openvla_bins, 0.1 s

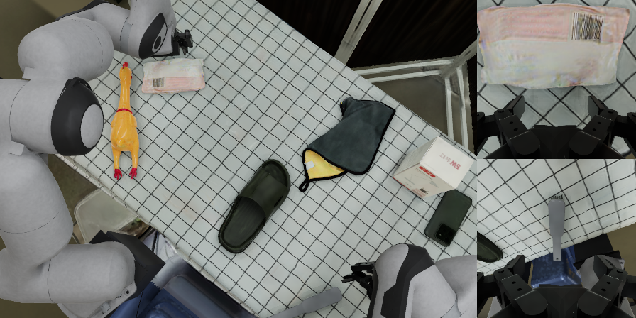R 258 313 1017, -50 36 79, 36 91 -20, 85. L -197 -306 1302, 1 22 98, -100 7 0, 80. Camera 1237, 0 -21 -98

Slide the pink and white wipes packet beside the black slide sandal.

128 128 128 128 128 128 254 128 129 132 128 128 128 240
